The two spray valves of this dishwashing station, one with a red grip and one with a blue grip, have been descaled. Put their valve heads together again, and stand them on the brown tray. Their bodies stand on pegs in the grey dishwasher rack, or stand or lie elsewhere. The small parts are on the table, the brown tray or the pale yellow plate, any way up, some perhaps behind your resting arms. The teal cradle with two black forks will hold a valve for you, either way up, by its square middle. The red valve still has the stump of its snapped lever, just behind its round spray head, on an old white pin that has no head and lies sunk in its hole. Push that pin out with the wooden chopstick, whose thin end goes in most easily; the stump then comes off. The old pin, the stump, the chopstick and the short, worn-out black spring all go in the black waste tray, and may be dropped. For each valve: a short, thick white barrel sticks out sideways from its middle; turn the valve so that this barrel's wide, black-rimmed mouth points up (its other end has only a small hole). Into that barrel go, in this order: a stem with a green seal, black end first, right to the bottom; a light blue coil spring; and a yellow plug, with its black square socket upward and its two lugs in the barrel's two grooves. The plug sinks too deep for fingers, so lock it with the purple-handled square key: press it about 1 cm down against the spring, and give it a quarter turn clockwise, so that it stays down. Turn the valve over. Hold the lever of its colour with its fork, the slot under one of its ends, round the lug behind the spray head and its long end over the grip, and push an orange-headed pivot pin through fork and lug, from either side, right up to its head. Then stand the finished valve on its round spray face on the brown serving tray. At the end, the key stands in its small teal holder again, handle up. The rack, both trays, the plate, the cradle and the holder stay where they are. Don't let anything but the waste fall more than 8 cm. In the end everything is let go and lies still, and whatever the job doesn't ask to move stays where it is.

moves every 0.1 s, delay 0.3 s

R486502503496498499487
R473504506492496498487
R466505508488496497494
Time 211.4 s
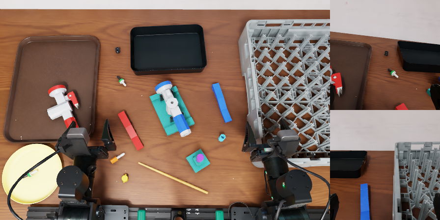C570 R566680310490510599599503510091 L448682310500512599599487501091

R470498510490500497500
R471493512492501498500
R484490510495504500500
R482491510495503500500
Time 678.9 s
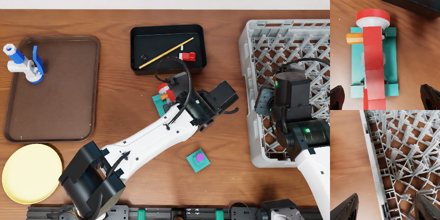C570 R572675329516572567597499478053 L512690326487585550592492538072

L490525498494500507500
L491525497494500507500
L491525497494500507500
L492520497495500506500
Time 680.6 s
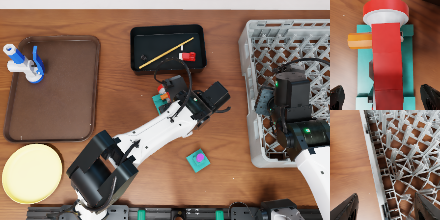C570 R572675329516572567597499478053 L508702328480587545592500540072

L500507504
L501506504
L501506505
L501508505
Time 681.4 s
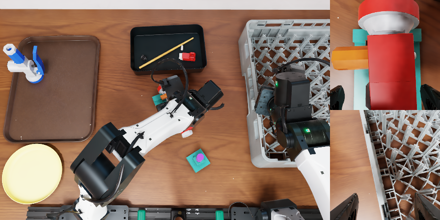C570 R572675329516572567597499478053 L506709332480587545592501539072

L502500502
L502500502
L503500502
L503500502
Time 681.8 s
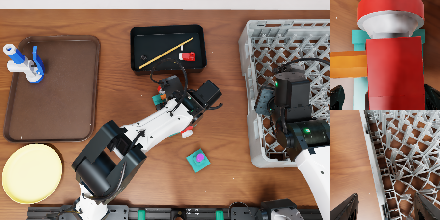C570 R572675329516572567597499478053 L505710332479587545592502539072

L502500501
hold
hold
hold
L500500500501501500460
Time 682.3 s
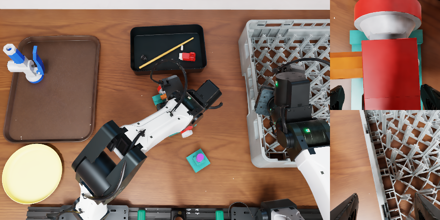C570 R572675329516572567597499478053 L506710332480587545592500539072

L500500500501501500460
L499499500500501500460
L499498499500500501464
L499498499500500501464
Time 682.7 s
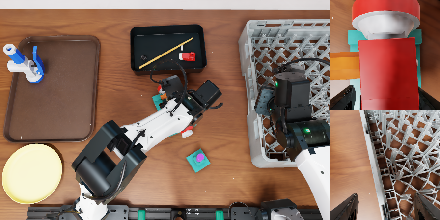C570 R572675329516572567597499478053 L506711333481587546592499539037

L499498500500500500464
L503487504502500498490
L506476508504501496490
L507471510505501496490
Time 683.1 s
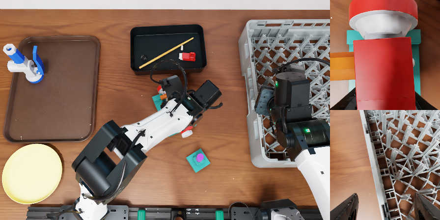C570 R572675329516572567597499478053 L506711333481587546592499539037

L507467511505501496490
L507460511505500496490
L506454512506500496490
L507450511508499495490
L509447509509499494490
L507456510509499495490
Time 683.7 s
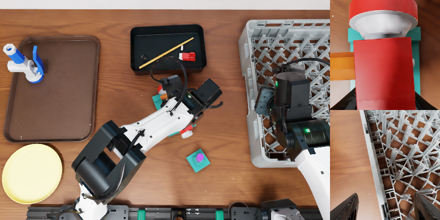C570 R572675329516572567597499478053 L506709332481588543593502538037

L508466511509499495490
L508474511508499496490
L507477510507499497490
L506479510507499497490
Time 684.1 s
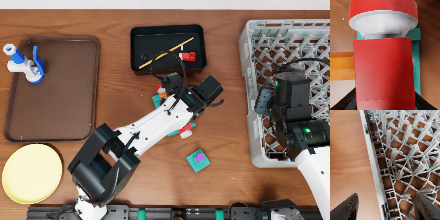C570 R572675329516572567597499478053 L505704331480589542593503537037

L505482509506499498490
L505483509506499498490
L505482509506499498490
L505482509506499498490
L505482509506499498490
L505482509506499498490
L505482509506499498490
L506483509506499498490
L505484508506500498490
L504488506505500498490
L502492503503500498490
L503492502502500498490
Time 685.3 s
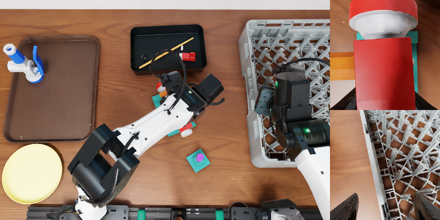C570 R572675329516572567597499478053 L506702332480588544593502538037

L503493502502500498490
L503496501
hold
hold
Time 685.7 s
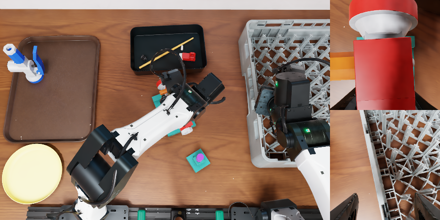C570 R572675329516572567597499478053 L506701333480587545593501538037

hold
hold
L496488498
L493474496498501501490
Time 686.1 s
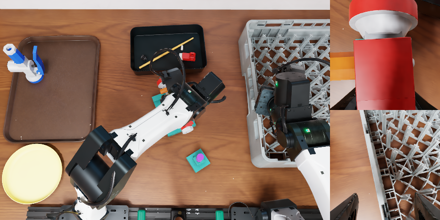C570 R572675329516572567597499478053 L506700333481587546593500538037

L484469489494505503490
L478471484492509504490
L475480482490511505490
L469489481486514508490
L466496479483516510490
L472502481484514509490
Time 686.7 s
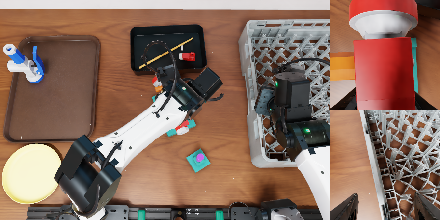C570 R572675329516572567597499478053 L501690329480588544594504534037

L470504481483515509490
L465506479481517510490
L471508482483514509490
L468508481482516510490
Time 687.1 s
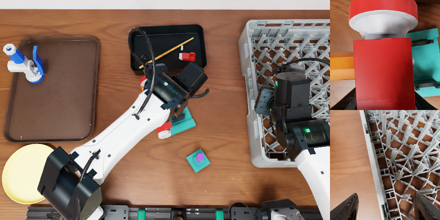C570 R572675329516572567597499478053 L491684325478590537596515523037

L465510479479518511490
L470512481482514509490
L468511482481515509490
L464510481479517511490
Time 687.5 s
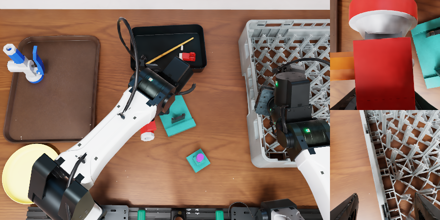C570 R572675329516572567597499478053 L481681322473592528596526506037

L470511482481514509490
L468511484481515509490
L464511482479517511490
L454511481476519513490
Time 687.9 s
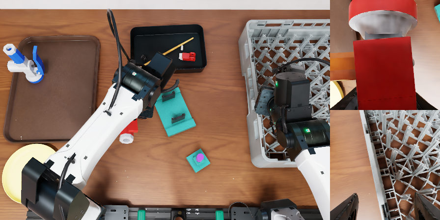C570 R572675329516572567597499478053 L471680319468593520594534491037

L452511482476521514490
L452510484475522514490
L452510483474522515490
L451511485474522515490
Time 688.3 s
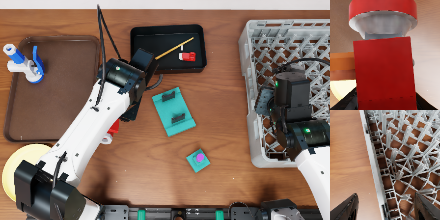C570 R572675329516572567597499478053 L461680317463592513589539476037

L451512485473522515490
L451512486473522515490
L451512488473522515490
L451513490472522515490
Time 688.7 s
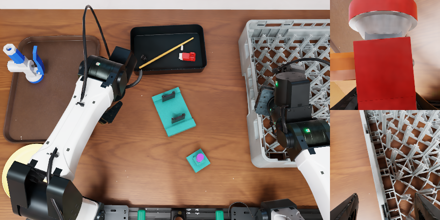C570 R572675329516572567597499478053 L446680316453588505577544454037

L452514492472522515490
L452515493471522515490
L452517493470522515490
L451518493470520514490
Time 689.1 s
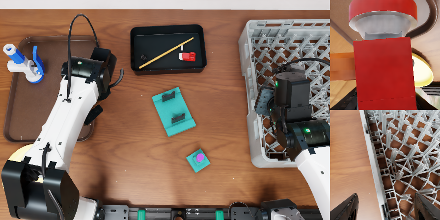C570 R572675329516572567597499478053 L432680315441581499561543433037

L450520491469519514490
L462518489472515511490
L463520488471514510490
L461522491471514510490
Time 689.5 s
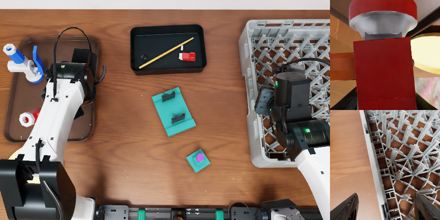C570 R572675329516572567597499478053 L415682317429571499540539417037

L465522490473511509490
L465526490470513509490
L465529496470514509490
L470529494471512508490
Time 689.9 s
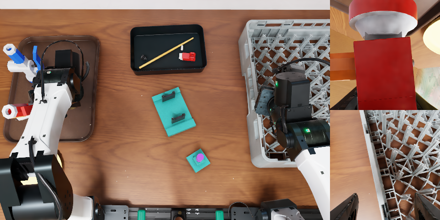C570 R572675329516572567597499478053 L403684318422563498527530409037

L478533493470512507490
L485535495473511505490
L488536497476510504490
L490535494477508503490
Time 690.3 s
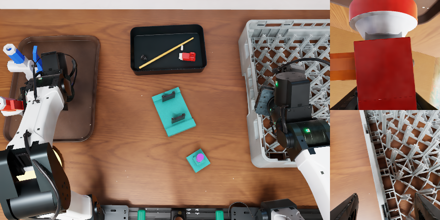C570 R572675329516572567597499478053 L395687321417556500516523404037

L493531491480505502490
L497530488483503501490
L499529487486502500490
L500530487487501500490
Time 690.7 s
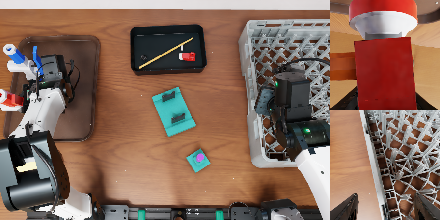C570 R572675329516572567597499478053 L391692325414551502505513401037

L501530488488501500490
L502531488489501500490
L503530488489501500490
L503528488489501499490
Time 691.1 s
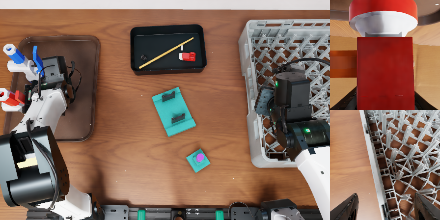C570 R572675329516572567597499478053 L391694326414551502502509400037

L502525487489500499490
L502522487490500499490
L502522488490500500490
L501522488490500500490
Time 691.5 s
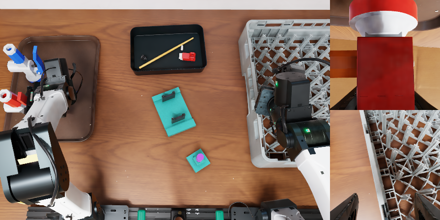C570 R572675329516572567597499478053 L391697326414550502502508400037

L501522488490500500490
L502518489492500499490
L501509494495501500490
L500502498
hold
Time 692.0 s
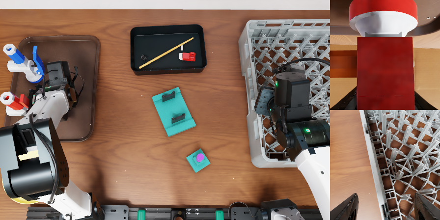C570 R572675329516572567597499478053 L391701323414551499503503400037

hold
hold
hold
L500502500
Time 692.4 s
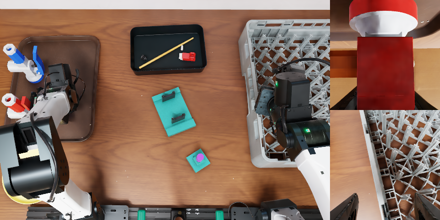C570 R572675329516572567597499478053 L391702322414551498502500400037

L500503500
L499505499
L498507498499499499490
L498509498
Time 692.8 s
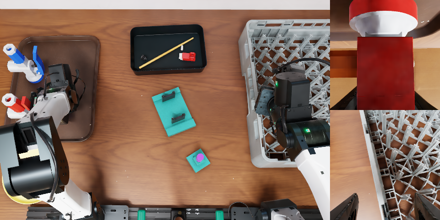C570 R572675329516572567597499478053 L391702322414551498502500400037

L498509500
L499508500
L499508500
L499509499
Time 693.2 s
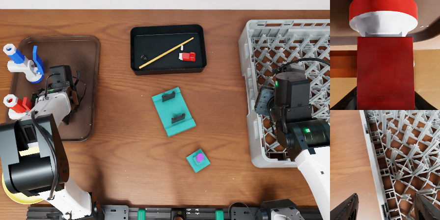C570 R572675329516572567597499478053 L391705322414551498502498400037

L499508499
L501508499
L500500500500500500490
hold
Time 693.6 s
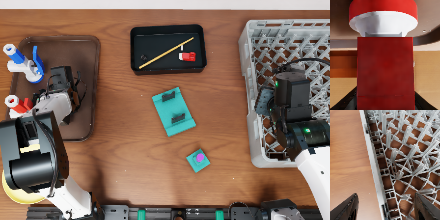C570 R572675329516572567597499478053 L390706323413550498502499400037

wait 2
L499500500500500500530
L500500500500500500530
L500501500500500500525
L501503501
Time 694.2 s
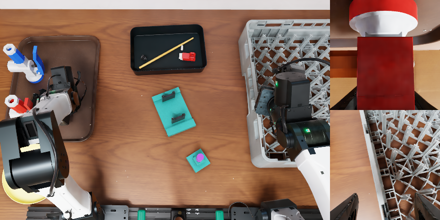C570 R572675329516572567597499478053 L390706323413549498502499400039

L502504501
L502504501
L502504501
L502504501
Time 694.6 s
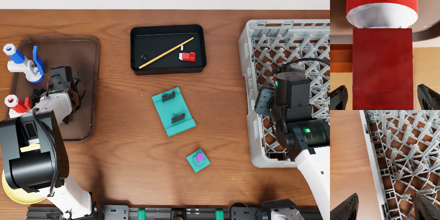C570 R572675329516572567597499478053 L390705323412547497503499400066

L502503501
L501503500
L501502500
L504492504503500500500
L508482509506500500500
L515477509506500500500
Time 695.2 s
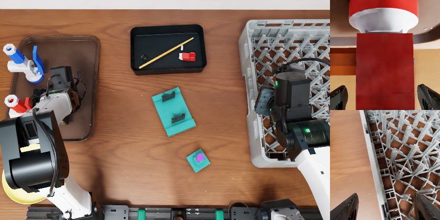C570 R572675329516572567597499478053 L390706323413549498502499400066

L521472512509499501500
L525468514511499502500
L527467513512498502500
L527468511511497502500
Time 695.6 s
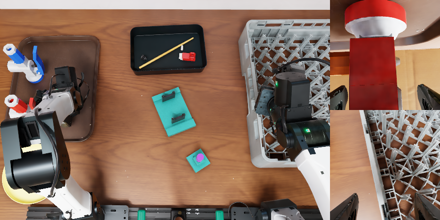C570 R572675329516572567597499478053 L395704322414550497500495400066

L527469511512496503500
L525465511514496502500
L523462511515496502500
L517457510515496502500
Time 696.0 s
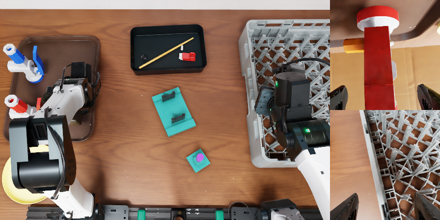C570 R572675329516572567597499478053 L405699322414551497499493400066

L513453509516496501500
L505450507517496500500
L500450504516495500500
L497450501515495499500
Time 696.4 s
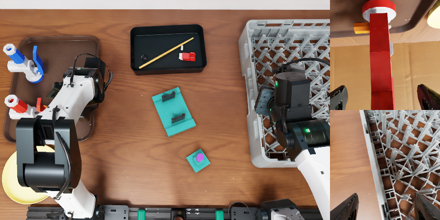C570 R572675329516572567597499478053 L411692323414551497501495400066

L495451500515495499500
L494451497516495498500
L491450493516494498500
L487449486518492498500
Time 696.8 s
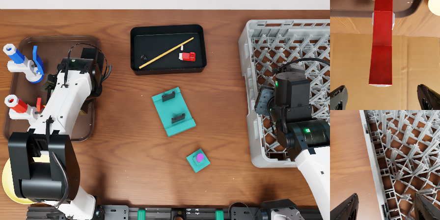C570 R572675329516572567597499478053 L412678323414552499504505400066

L485448480519490497500
L484457474519489497500
L486466474519489497500
L489476477516490497500
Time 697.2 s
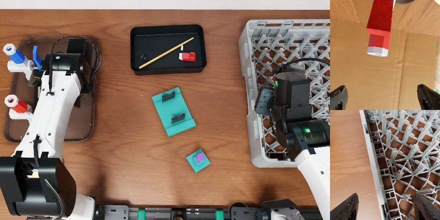C570 R572675329516572567597499478053 L409666319415553500510515402066

L492489480513492498500
L494499483511493498500
L495505483508494499500
L496506487507494499500
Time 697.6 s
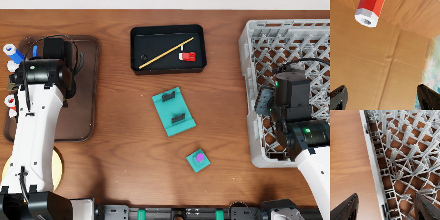C570 R572675329516572567597499478053 L405657311417556501520531407066

L496504488507495499500
L496503489507495499500
L496502489507495500500
L496502490507495500500
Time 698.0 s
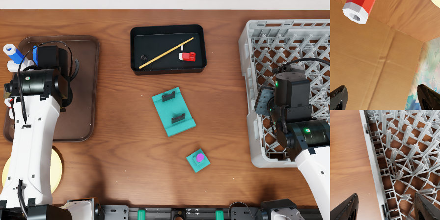C570 R572675329516572567597499478053 L404660307418557500524535409066

L496502491506496500500
L497500492505497500500
L498498494504497500500
L498497496503497500500
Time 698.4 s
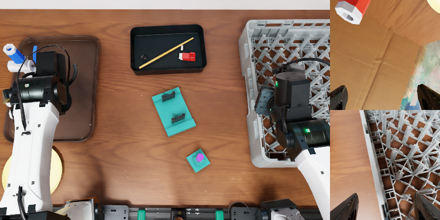C570 R572675329516572567597499478053 L404661305418558500527538411066

L498497496503497500500
L498497496503498500500
L497497496503498500500
L498497497503498501500
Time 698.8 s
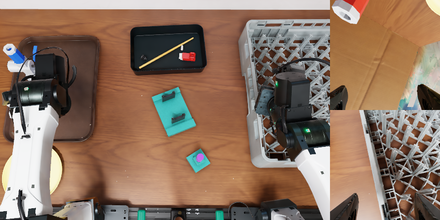C570 R572675329516572567597499478053 L404662305419558500527539412066

L499498498
hold
hold
hold
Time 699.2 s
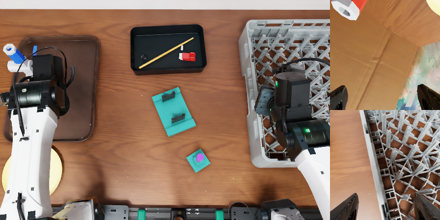C570 R572675329516572567597499478053 L403661304419558500529541413066

hold
hold
hold
hold
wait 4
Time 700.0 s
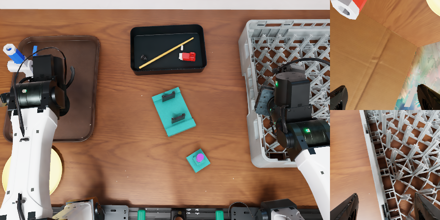C570 R572675329516572567597499478053 L403661304418558500529542414066

hold
hold
hold
hold
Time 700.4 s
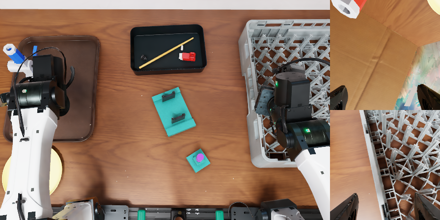C570 R572675329516572567597499478053 L403661304418557500529542414066

done
